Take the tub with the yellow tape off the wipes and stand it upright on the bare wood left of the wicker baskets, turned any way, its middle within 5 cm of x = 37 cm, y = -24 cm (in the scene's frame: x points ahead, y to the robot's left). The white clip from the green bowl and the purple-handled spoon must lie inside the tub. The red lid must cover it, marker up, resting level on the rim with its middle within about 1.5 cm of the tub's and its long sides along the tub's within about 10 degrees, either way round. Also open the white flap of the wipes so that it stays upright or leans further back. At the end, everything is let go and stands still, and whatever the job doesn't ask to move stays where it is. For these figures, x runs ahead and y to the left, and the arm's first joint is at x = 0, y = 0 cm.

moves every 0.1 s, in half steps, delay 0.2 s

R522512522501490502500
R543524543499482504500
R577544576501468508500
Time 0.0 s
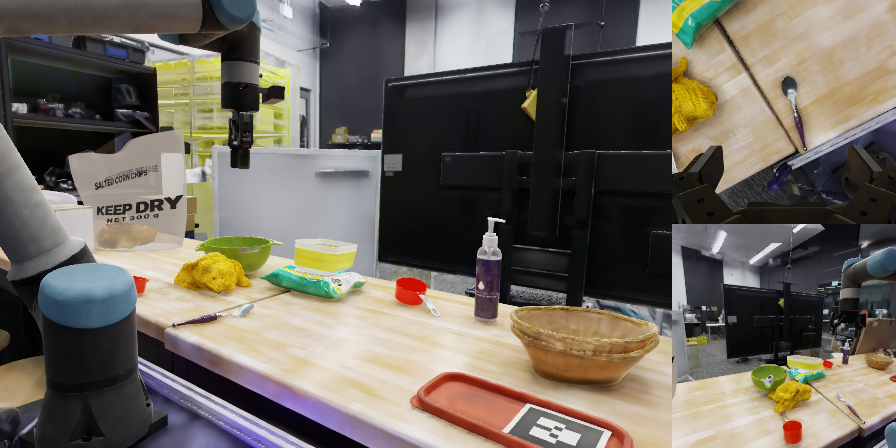C508 R450504476498600500537501407085

R604558600499458511500
R623570618500450513500
R635576628501446515500
R640580633501444515500
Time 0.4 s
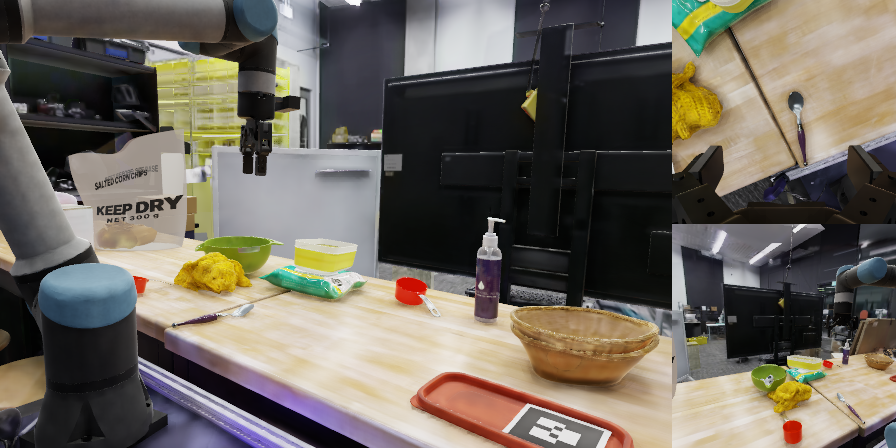C508 R458508484495600500548502412085

R644582636501442516500
R644584638501442516500
R644586638501442516500
R641586635501442516500
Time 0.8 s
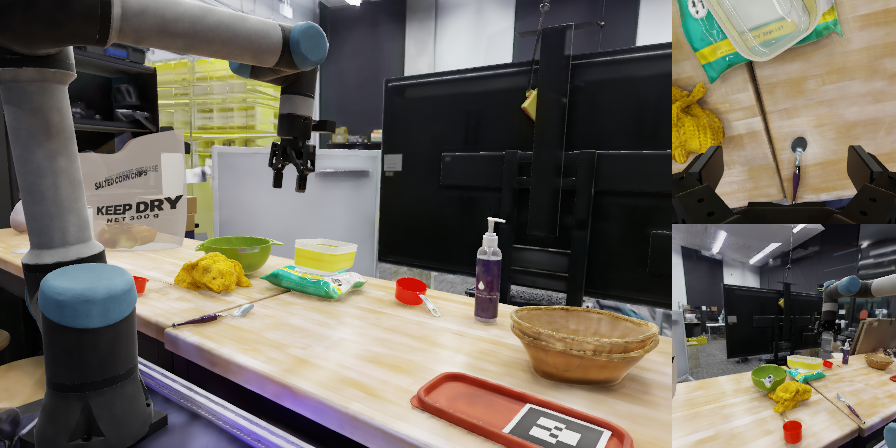C508 R474516499489599498566505425085

R638586632501442515500
R632586627501444515500
R626586623501446515500
R606576604500454513500
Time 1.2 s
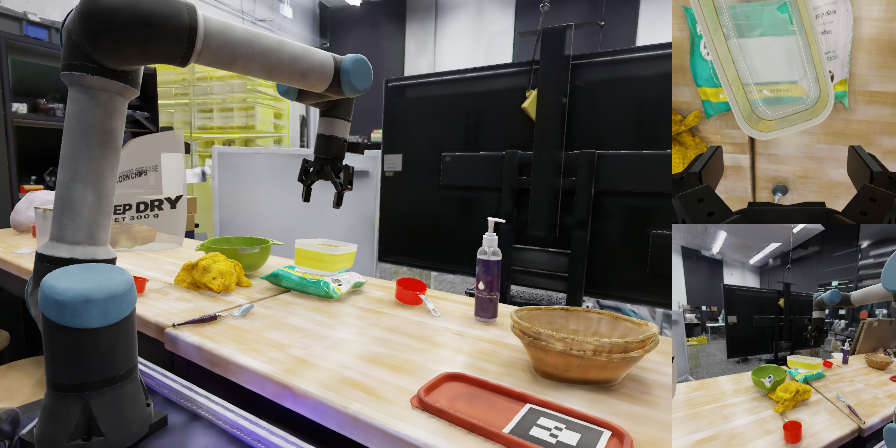C508 R492526516484599495582511443085

R587566587501462510500
R559548558501474508500
R535532537500484506500
R517520520499492504500
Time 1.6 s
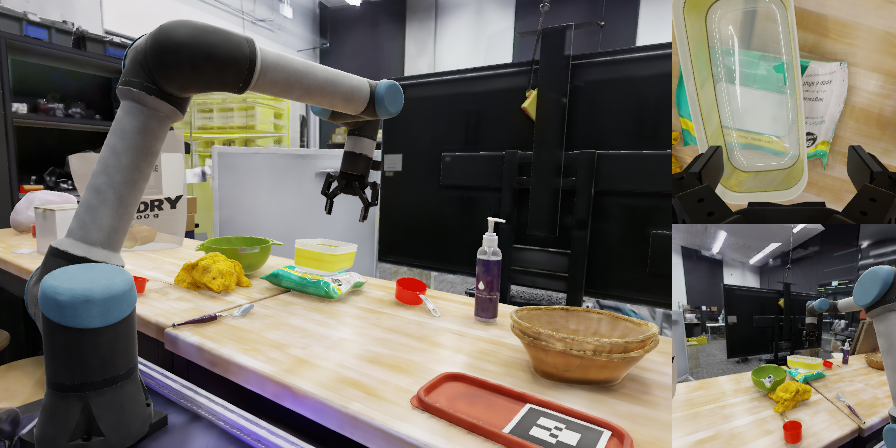C508 R505535529481598492591515461085

R508512510
R501508504
R499506503
R498504501
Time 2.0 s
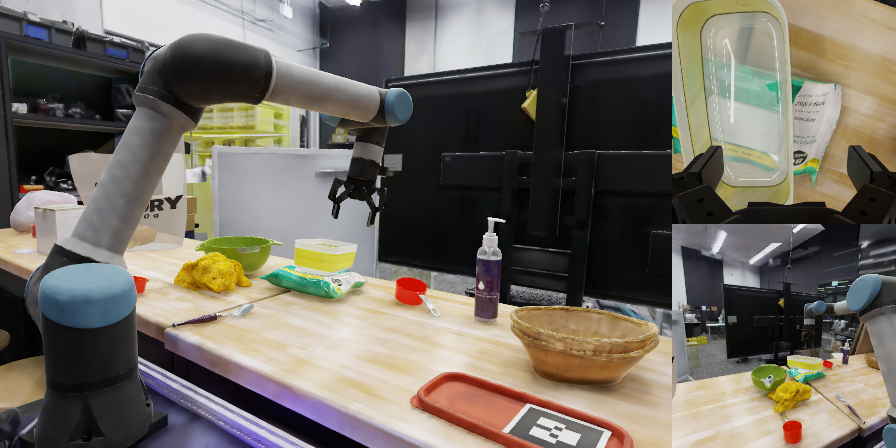C508 R509537532479597491592516465085

hold
hold
hold
hold
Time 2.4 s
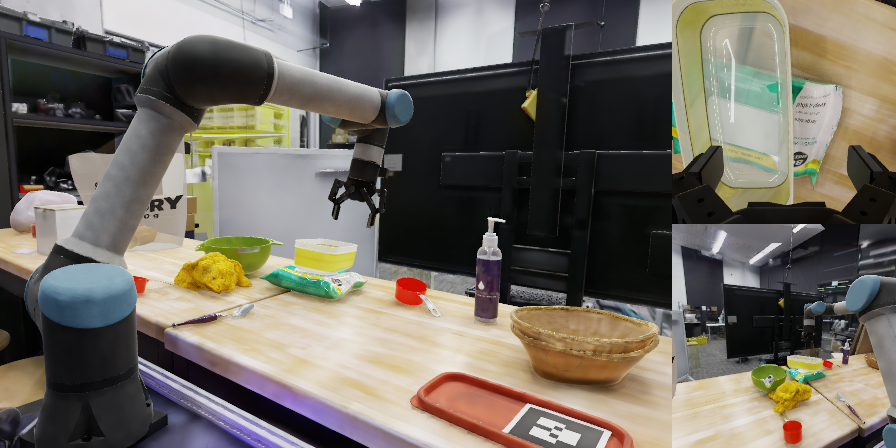C508 R509538532479597491592517465085

hold
R500526500503498501471
R500552500505496503471
R498576501505496503460
R496592499505496503460
R492592496503498501465
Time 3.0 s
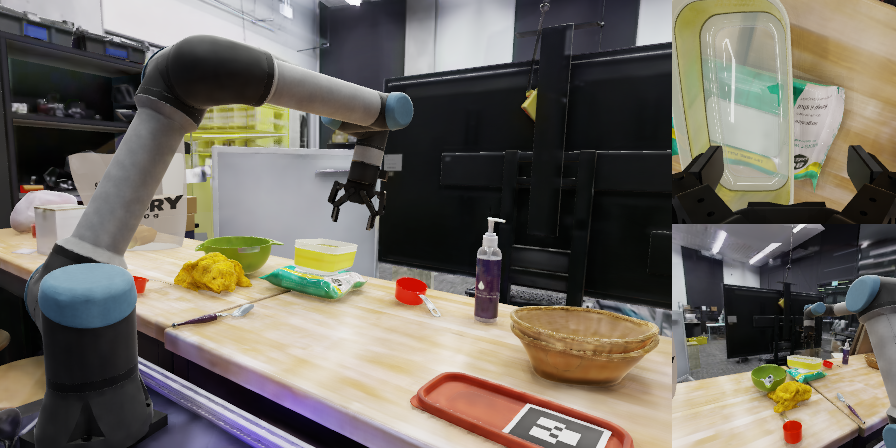C508 R509540533478597491592518466081

R490586495503498501481
R492568494501500502492
R492552496
R495534497
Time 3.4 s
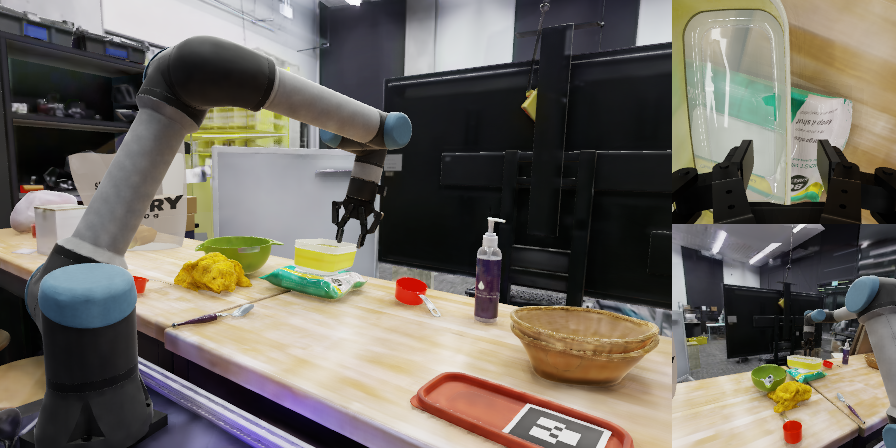C508 R508551532478597493593519468044

R497522497
R499514498500500500460
R499510498500500500460
R499506498500500500460
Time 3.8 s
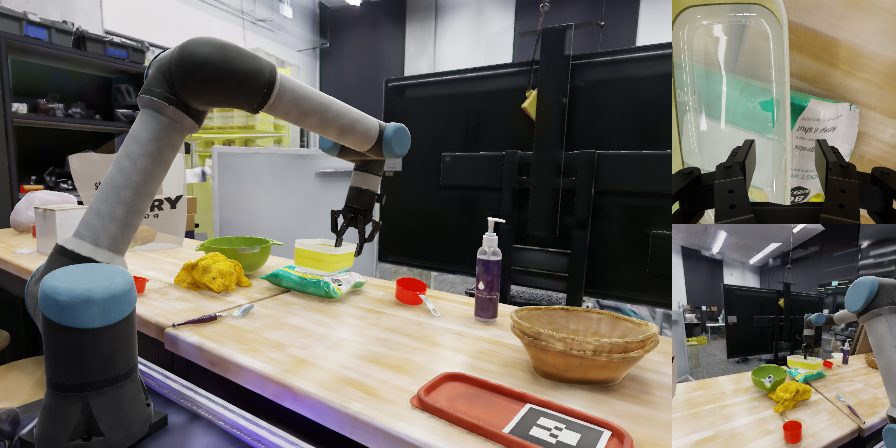C508 R507555532477597493593520468042

R501506497
R502504499500500500466
R502502499500500500481
hold
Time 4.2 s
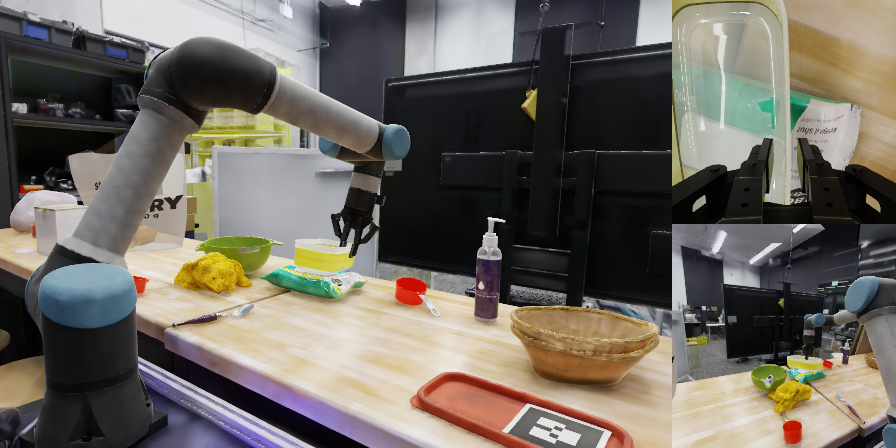C508 R507556532477597493593520468011

hold
R501474497
R503446495
R506424473
R510406453501502497496
R518420406504504494496
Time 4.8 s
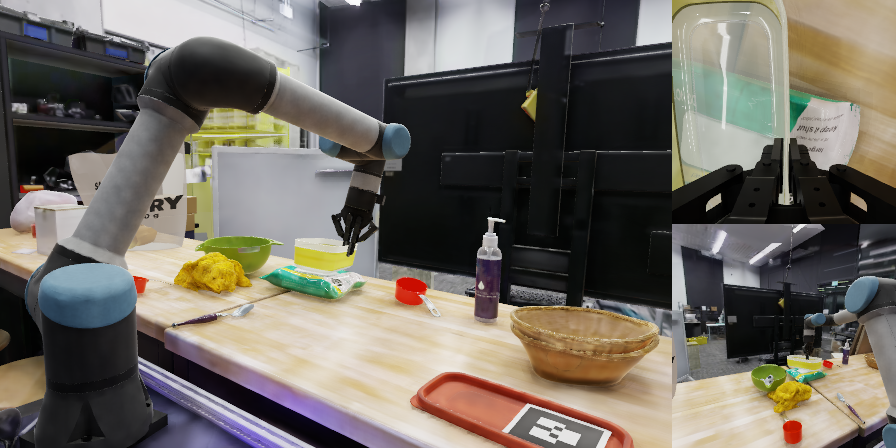C508 R507554532477597493593520468004

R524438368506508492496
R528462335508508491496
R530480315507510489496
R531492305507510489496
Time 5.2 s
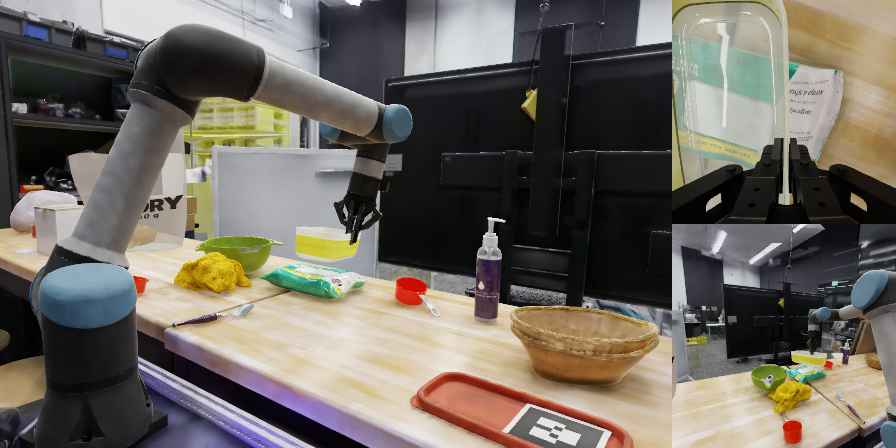C508 R509546522478597494592519467004

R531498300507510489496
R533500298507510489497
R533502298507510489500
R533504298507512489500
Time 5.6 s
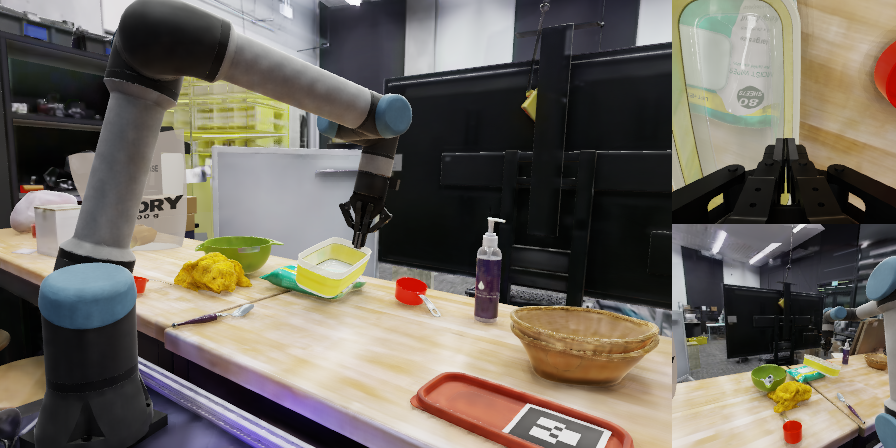C508 R513545500481598497592517463001

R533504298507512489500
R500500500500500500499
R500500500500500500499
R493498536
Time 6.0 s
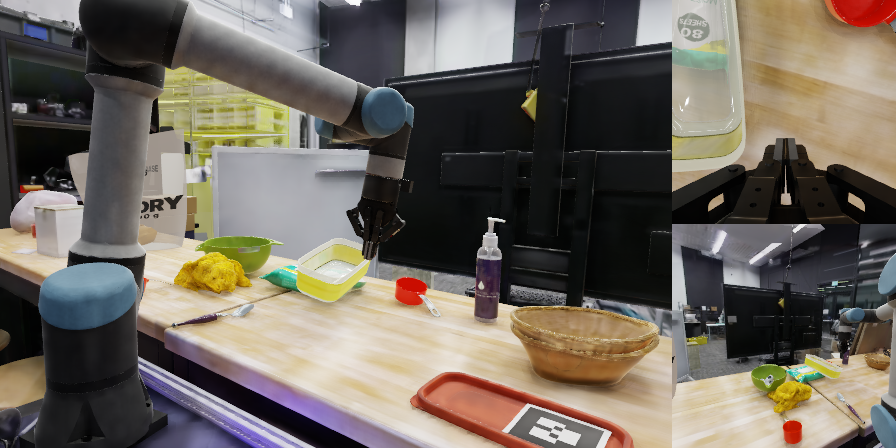C508 R517546476485599501590514460001

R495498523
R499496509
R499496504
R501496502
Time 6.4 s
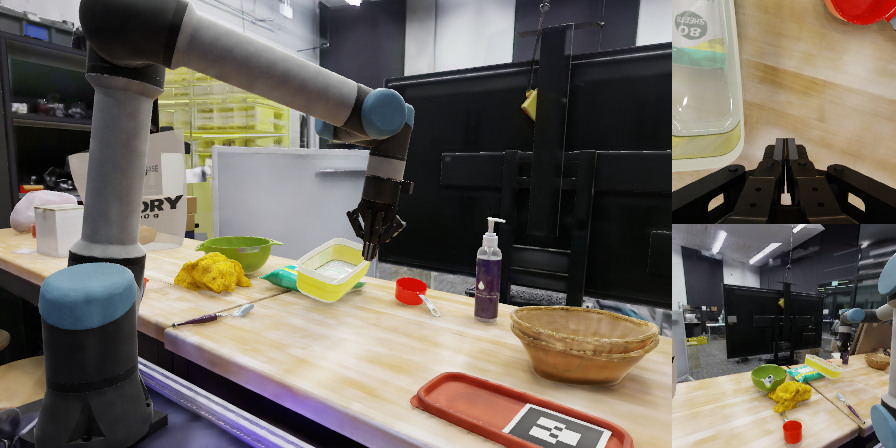C508 R516547478484599501591515460001

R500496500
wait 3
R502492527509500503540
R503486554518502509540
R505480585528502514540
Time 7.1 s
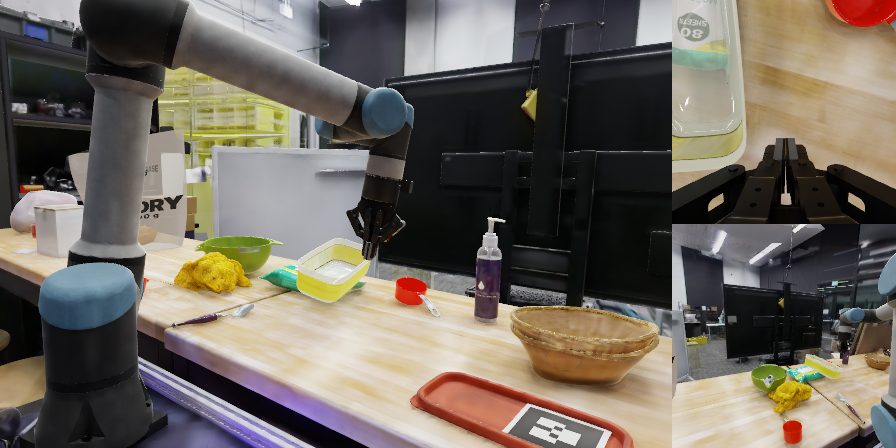C508 R516546479484599501591515460001

R506476609535502518540
R506476608535502518540
R505478599533502517540
R503484573523502512540
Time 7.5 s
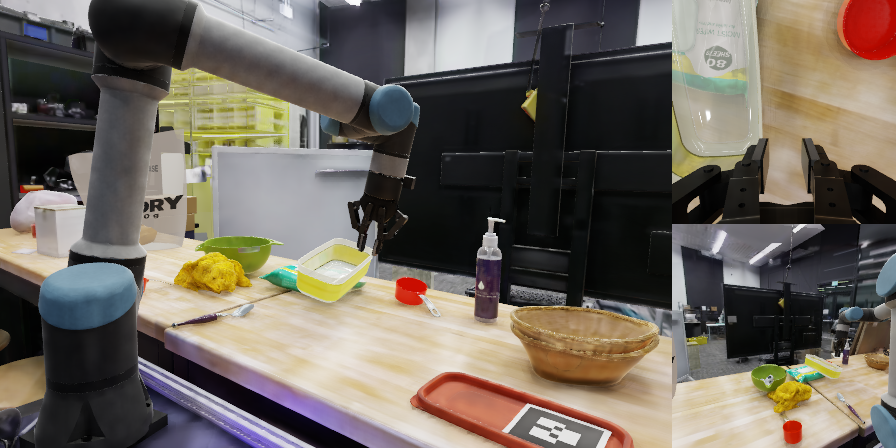C508 R517544487480597511589523461032

R502492546515500508540
R500496525508500504540
R500500513505500503529
R500502506503500501514
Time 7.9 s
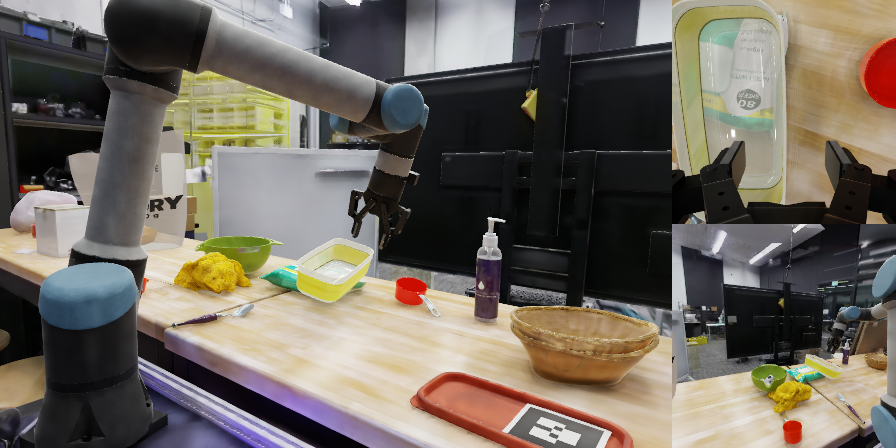C508 R517541497475594521588532464063

R501502502
R501504502
hold
hold
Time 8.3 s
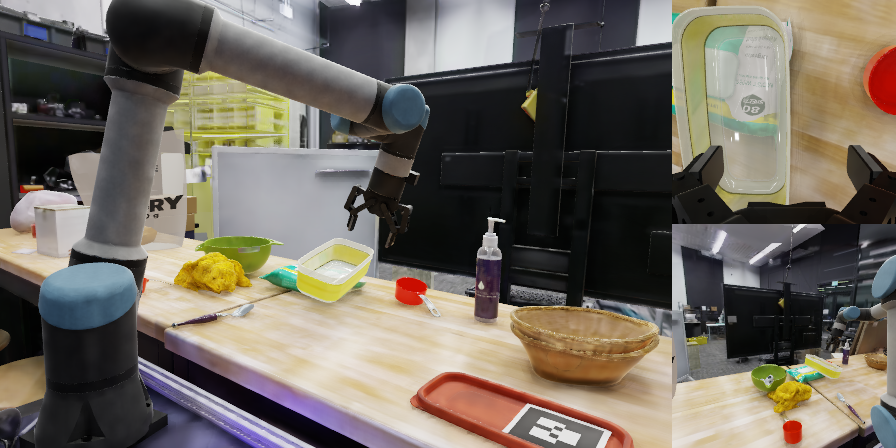C508 R517541498474594523587533464085

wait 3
R492526501500500500472
R484552503500500500472
R479576507500500500460
R474592511502500499460
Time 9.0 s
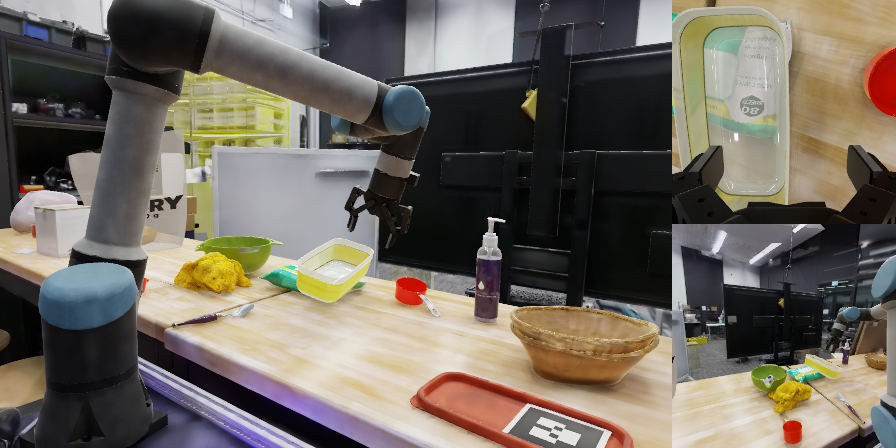C508 R517542498474594523587533464085

R473590513502500499466
R475584514502500499481
R479566513500500500492
R483548512
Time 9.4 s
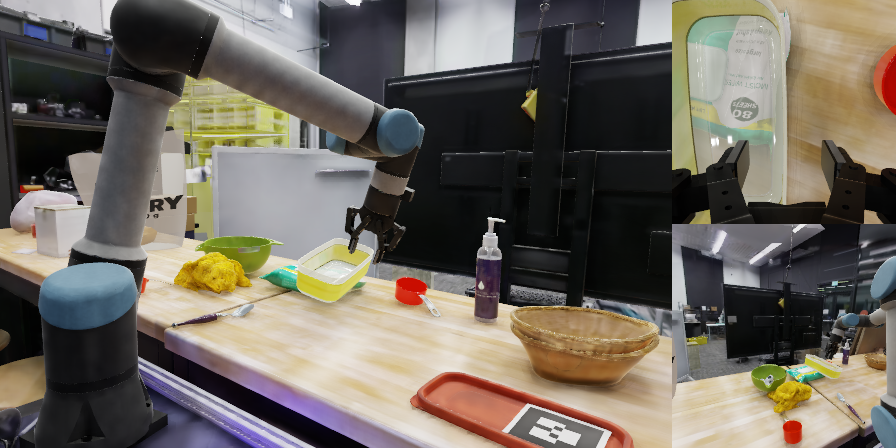C508 R515552499475594523588533464048

R488532508
R491520505
R494512502501500502460
R496508501501500502460
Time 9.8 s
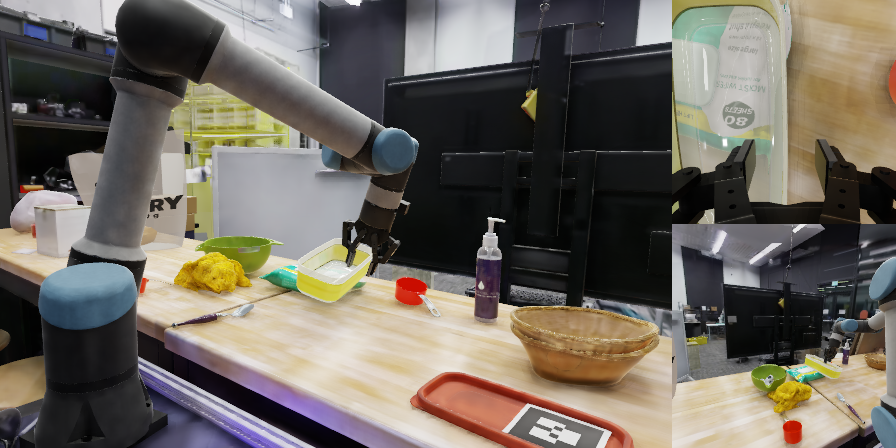C508 R513559501475594523588533464042

R496504501501500502460
hold
R498502501500500500466
R498500501500500500481
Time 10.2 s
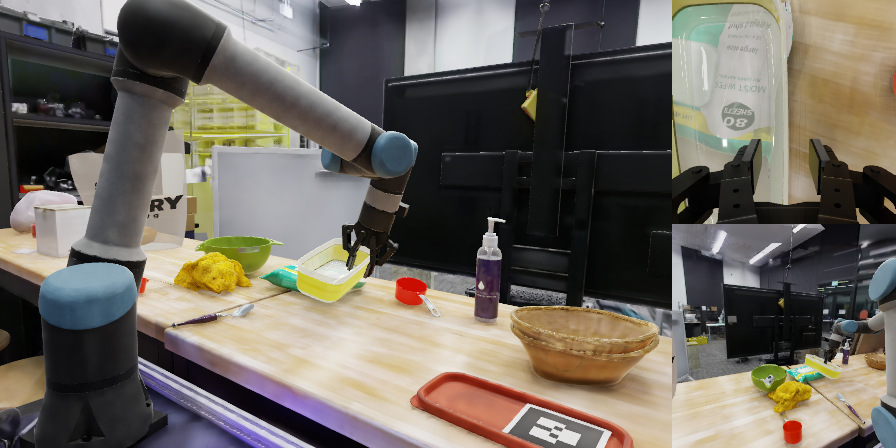C508 R513560501474594524587533465027

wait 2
R499470496
R500440494
R505418469497502497496
R511402444494502494496
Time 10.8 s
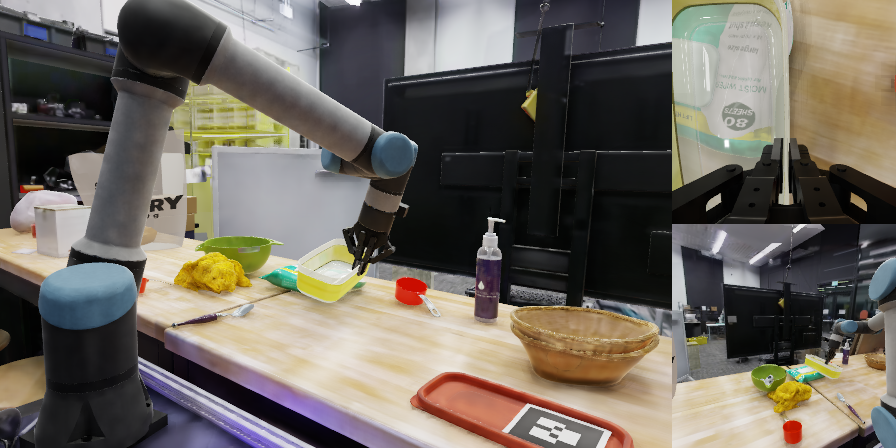C508 R512559501474594524587533465004

R519418397488504489496
R526438355483504487496
R533460323480504483496
R534478302477504482496
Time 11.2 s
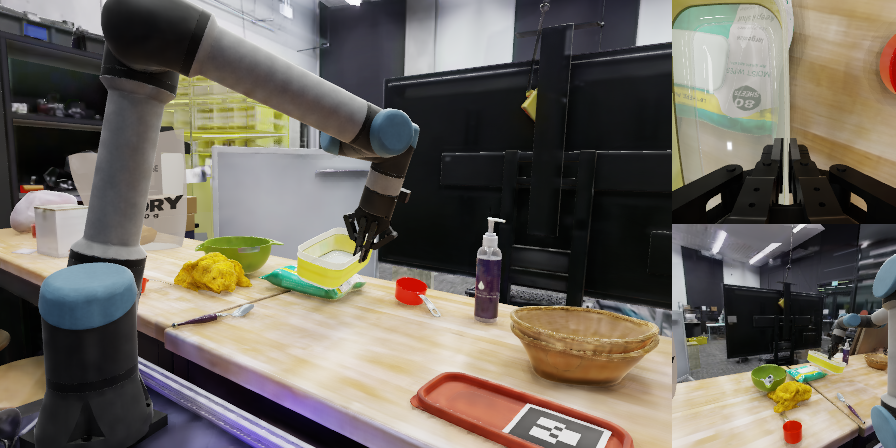C508 R513550495476595521588531463004

R533498293475506481496
R533514291474506479496
R527544325477504482496
R522572356483504487496
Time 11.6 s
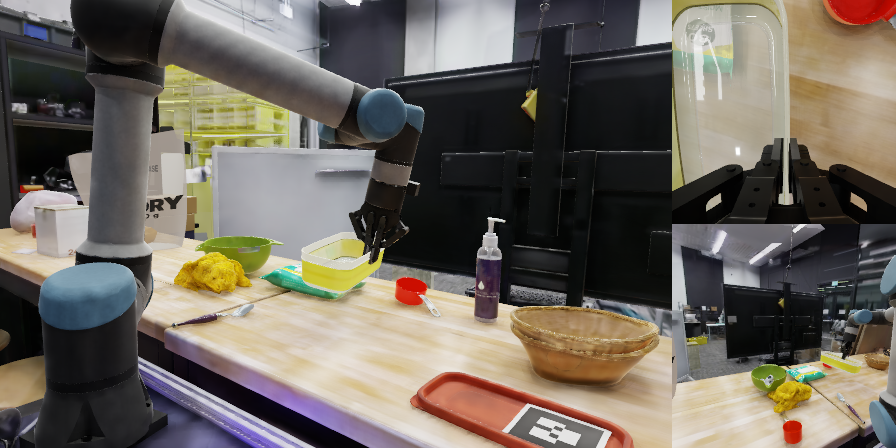C508 R517548472482598513589522459004

R514586403489502491496
R509592438494502494496
R505574465
R505558482
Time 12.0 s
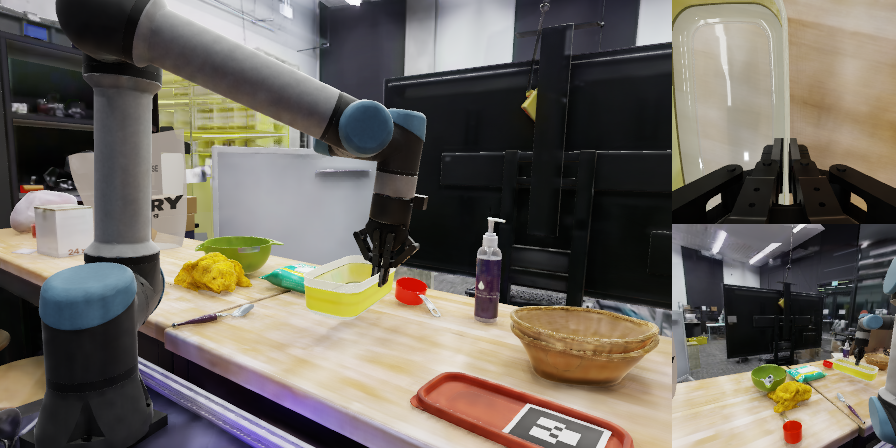C508 R520555454488599506589513456004

R503536491
R503522495
R501510497500500500530
R501504497500500500530
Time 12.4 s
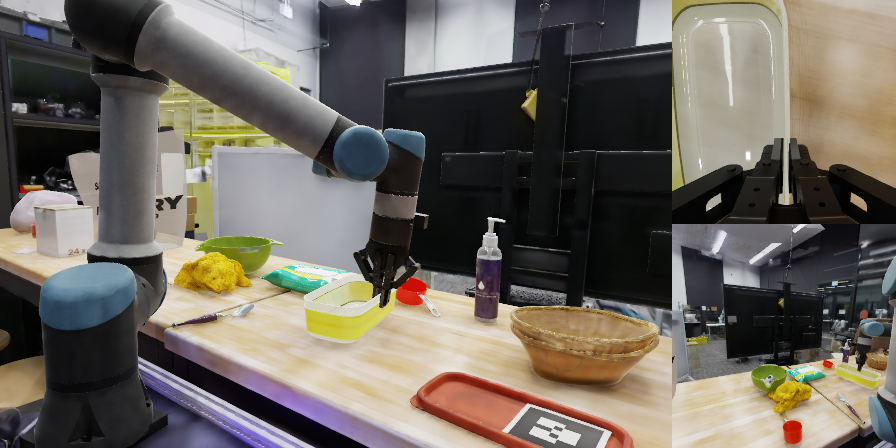C508 R520563451489599505589512456004

R501502497500500500530
R501500497500500500530
R501500497500500500524
R502500499500500500509
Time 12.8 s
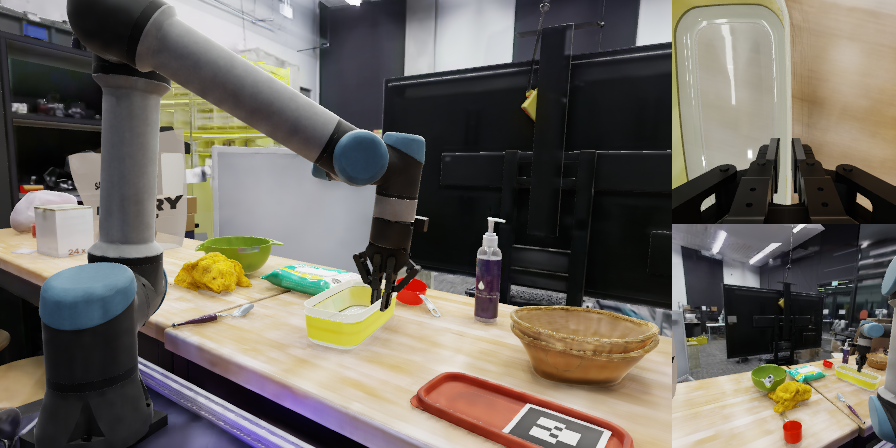C508 R520564451489599505589512456017

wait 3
R500466500
R500434500
R488412529499516498505
R477400558497532499505
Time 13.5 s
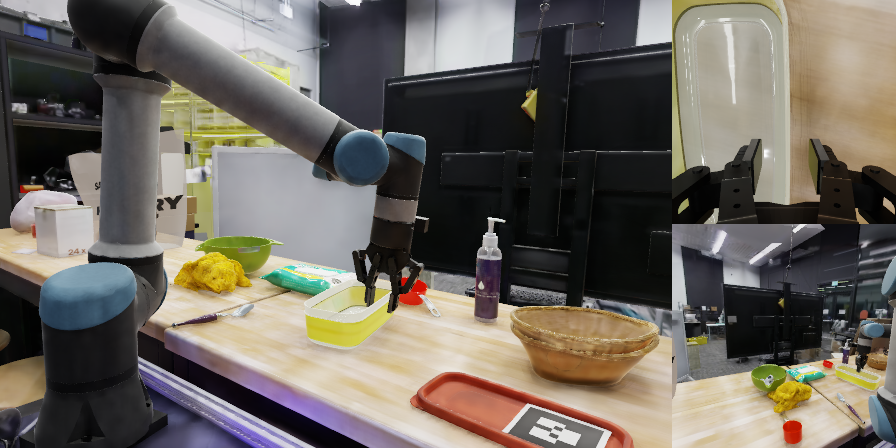C508 R521564451489599505589512456034

R456420605495558497512
R441444641495580497512
R428466671492596496518
R420480686492606496515
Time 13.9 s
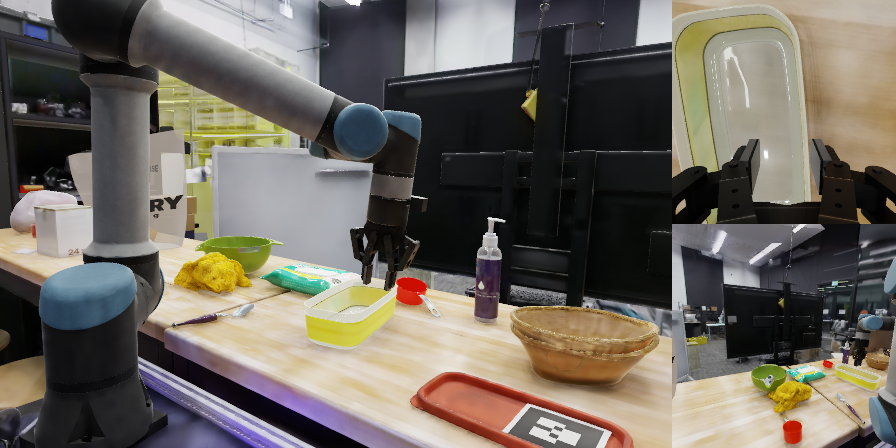C508 R518554457490599505583511445038

R417488696492610496520
R416492700492612496516
R414496701492612496520
R415496703492614496516
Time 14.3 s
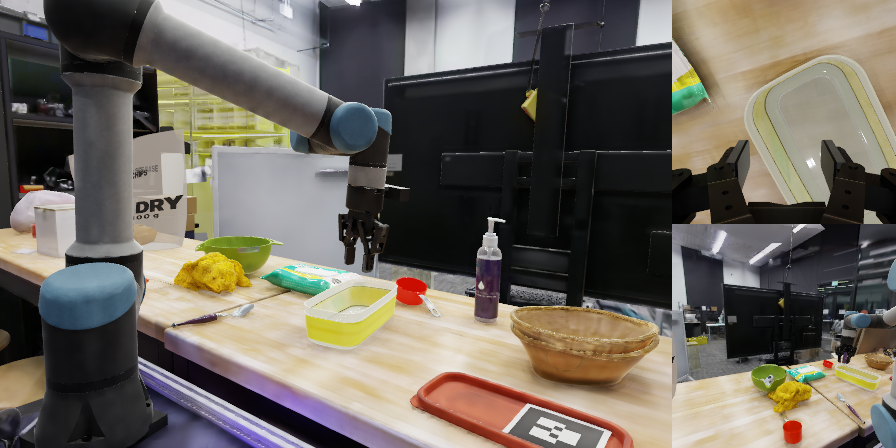C508 R510551478493600505553508416052

R415498703492614496520
R413498703492614496516
R417506696492614496519
R419514689492614496515
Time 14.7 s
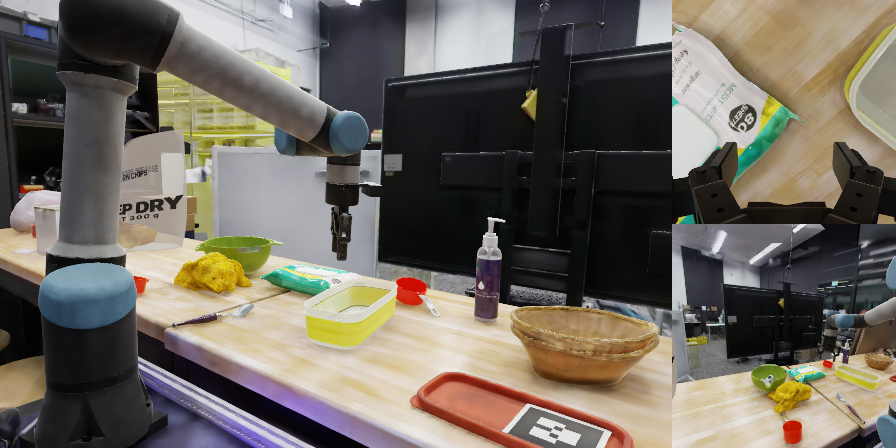C508 R500551502497600504509504400068

R436534645493600498511
R454552603495584497507
R472546562496558499500
R483534533497536499500
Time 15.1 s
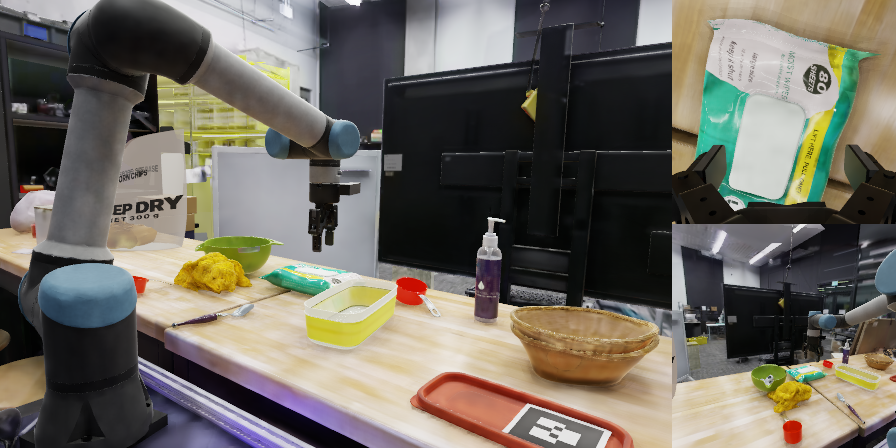C508 R491553524499600501464501407083

R491520518497520499500
R495508510499510498500
R497504505
R499500504
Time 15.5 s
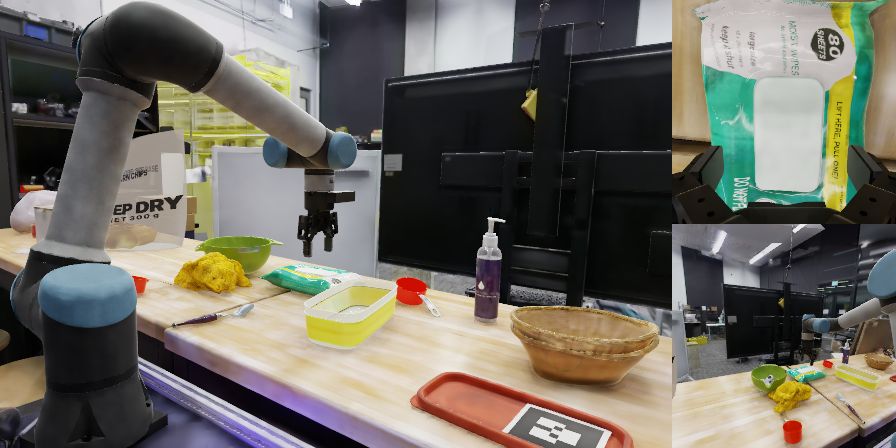C508 R488557529500600500446500416085

hold
hold
hold
hold
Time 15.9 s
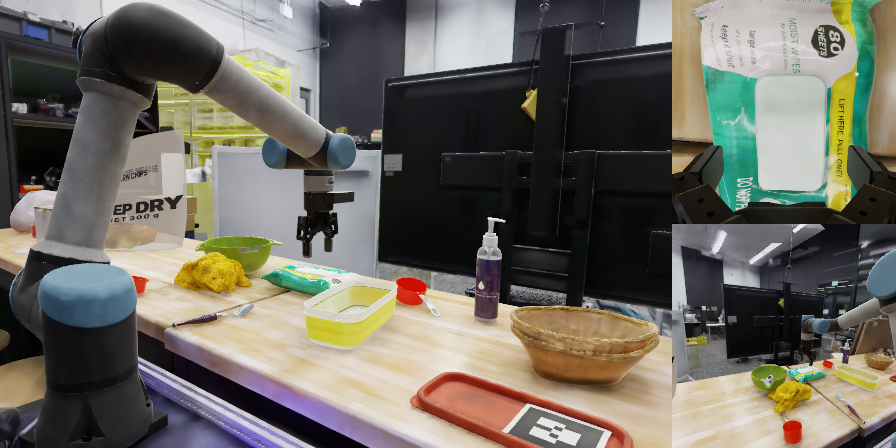C508 R488558530501600500445500417085

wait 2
R501520502
R503542503501498502500
R503556503
R503562503
R503556501
R503550501
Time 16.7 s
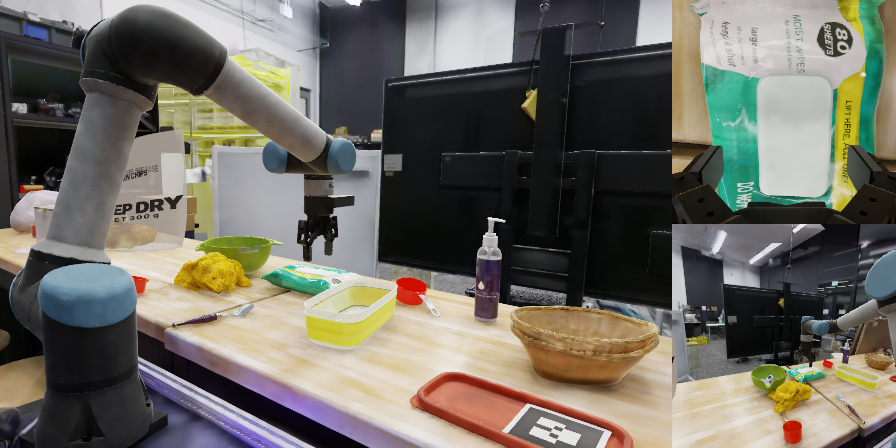C508 R488561530500600500446500416085

R503536501
R503526501
R504518505
R504512507
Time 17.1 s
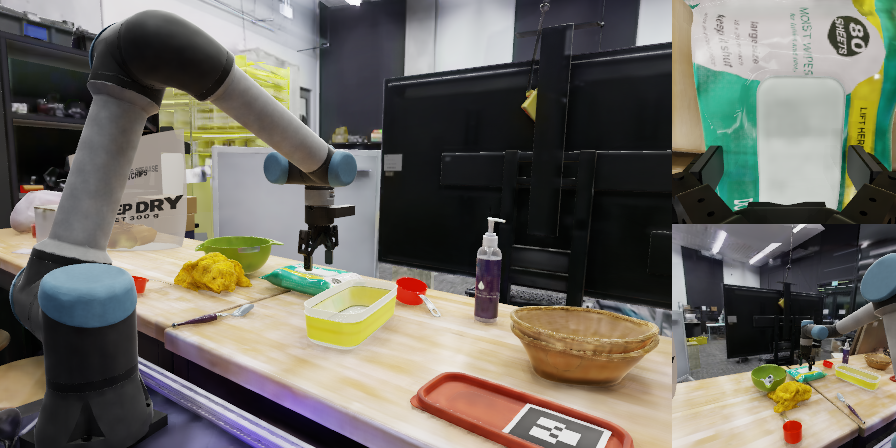C508 R489567531500600500446500416085

R508508510
R509504514
R509492514
R509482514
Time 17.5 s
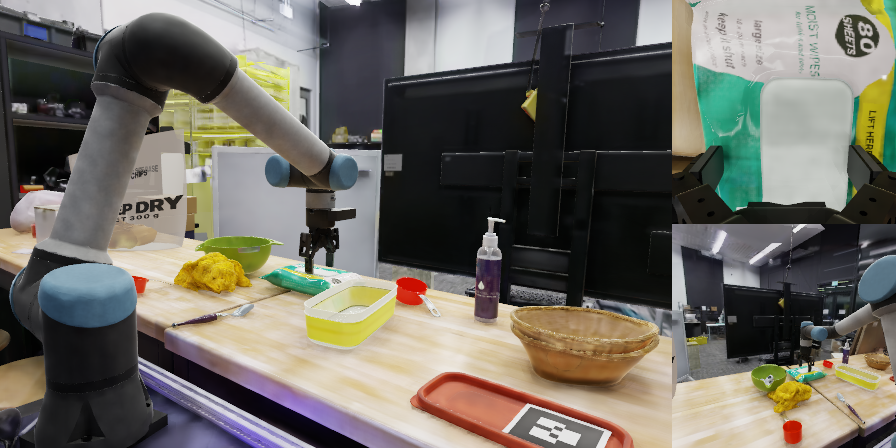C508 R489568532500600500446500416085

R509468516
R511458520
R504456507510500492500
R496456495522500484500
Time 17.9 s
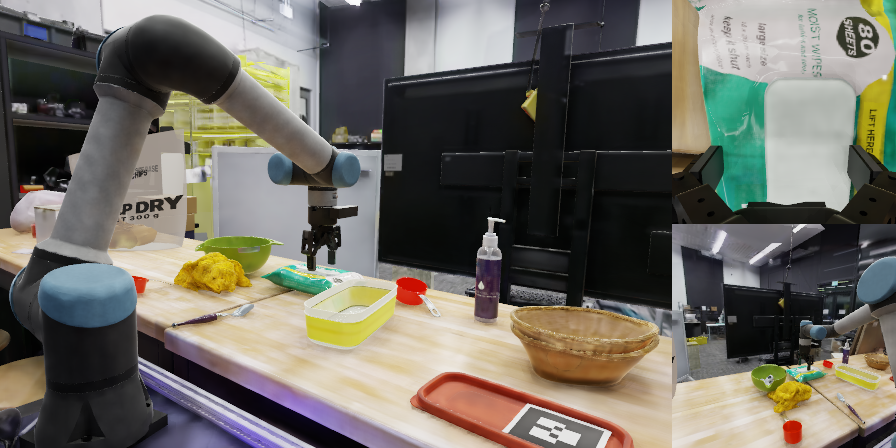C508 R491566534500600500446500416085

R488466483542500474500
R481476473556500465500
R483488474565500460500
R487496479568500457500
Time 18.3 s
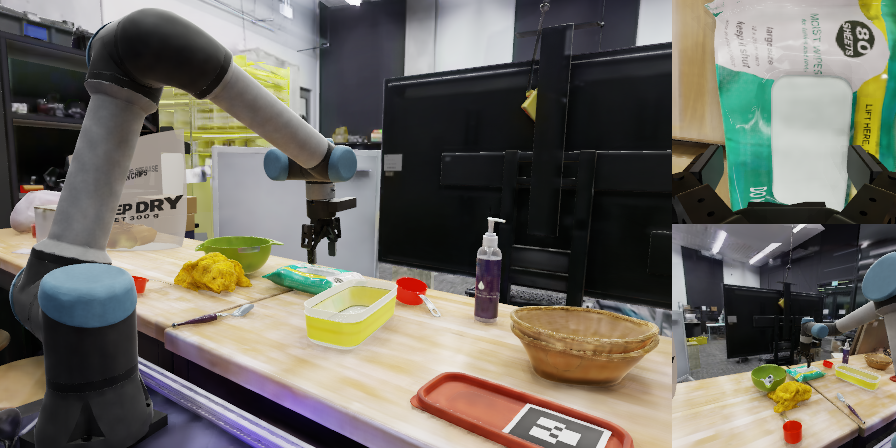C508 R491562534506600508446510416085

R491498484554500465500
R492498488536500476500
R495498491521500487500
R496498493510500492500
